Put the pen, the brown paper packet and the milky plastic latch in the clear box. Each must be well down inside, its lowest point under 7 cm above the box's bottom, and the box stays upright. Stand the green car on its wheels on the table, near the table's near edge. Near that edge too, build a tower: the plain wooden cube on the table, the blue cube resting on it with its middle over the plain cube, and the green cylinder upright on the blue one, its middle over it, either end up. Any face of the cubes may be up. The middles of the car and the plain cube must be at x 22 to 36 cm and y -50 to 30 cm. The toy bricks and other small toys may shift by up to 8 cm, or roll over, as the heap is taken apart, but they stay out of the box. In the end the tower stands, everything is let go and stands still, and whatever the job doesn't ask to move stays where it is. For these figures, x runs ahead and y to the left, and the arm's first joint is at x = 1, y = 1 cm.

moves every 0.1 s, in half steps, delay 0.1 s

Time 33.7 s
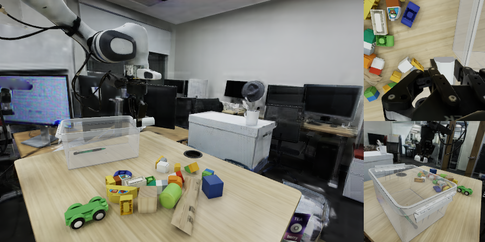C514 R453549421499600503445497583032e375445337

R379496603492504498490
R383496604492504498490
R389510606492504498490
R394526609490504497490
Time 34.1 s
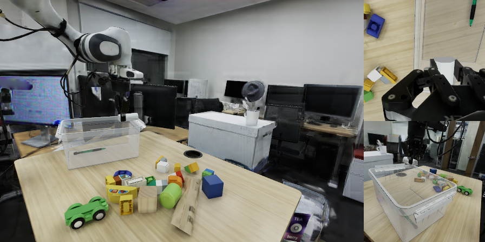C514 R432548438498600504444496583032e371445340

R420574591490504497490
R442618576490506497490
R477652549493506496490
R501668530494506494490
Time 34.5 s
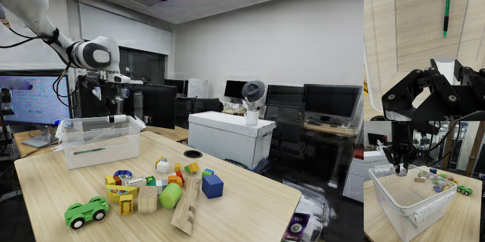C514 R418559449498600502444497583032e371449348

R514656517496504495490
R512638507496504495490
R509608505497504496490
R504584505
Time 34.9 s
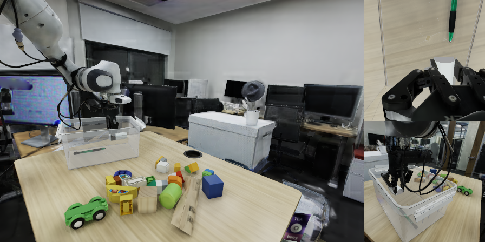C514 R420581451499600500444499583032e374455357

R502564505
R500554504
R500536504
R500524504
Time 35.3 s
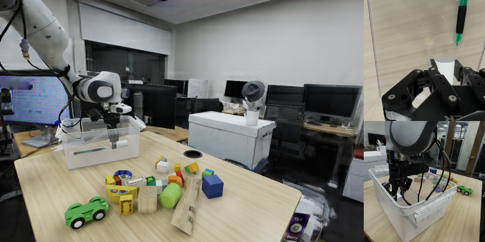C514 R420589451499600500444500583032e376459361

R498514504
R498510504
R498508504
R498508504
R499508502
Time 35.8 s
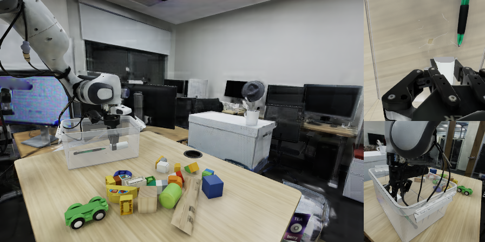C514 R420590451499600500445499584032e376459362

R501508503
R504506502
R506504501
R506500501
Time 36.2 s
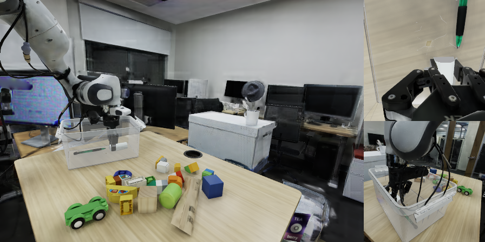C514 R419591451499600500446500584032e376460362

R506498501
R504498502
hold
hold
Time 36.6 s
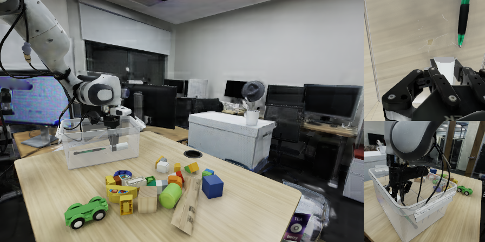C514 R420591451500600500446500584032e376460362

hold
hold
hold
hold
R499500497500500500535
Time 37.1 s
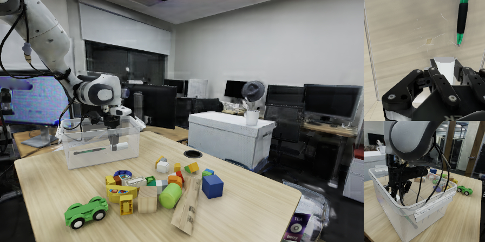C514 R420591451500600500446500584032e376460362

R499500497500500500535
R499470497500500500535
R499440497500500500527
R501388494499500502518
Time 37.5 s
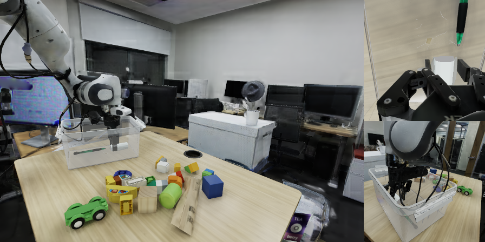C514 R420590452500600501446500584058e376459361

R502344485497502501509
R509312466
R516300447498506499500
R535320412499510502500
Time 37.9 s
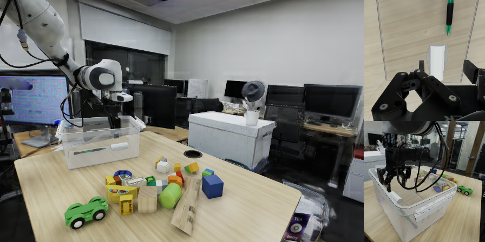C514 R423564451501600500447500585067e373452352

R550346384499514502500
R567400354499518502500
R575446331499518502500
R574486320499518502500
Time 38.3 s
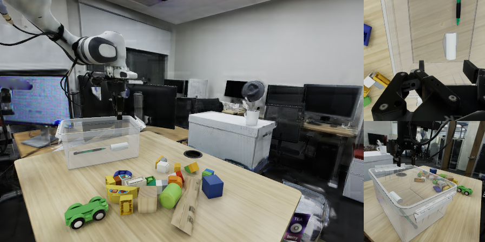C514 R434548437501600500455500590067e372446341

R574506317498516504500
R572516320501516503500
R572518327504516502500
R572524332506516501500
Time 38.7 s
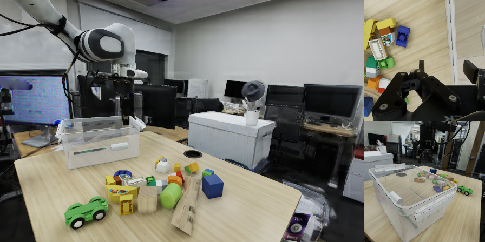C514 R451550408500600497468503595067e372442331

R571526334506516501500
R571534338507516499500
R571538343505518498500
R570544349505516498500
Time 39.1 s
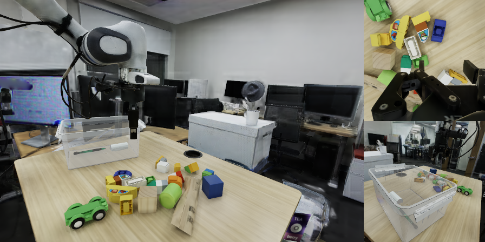C514 R464554387500600497477502597067e373441326

R569546355505516498500
R561546374505514498500
R554548393504512500500
R543544421506510501500
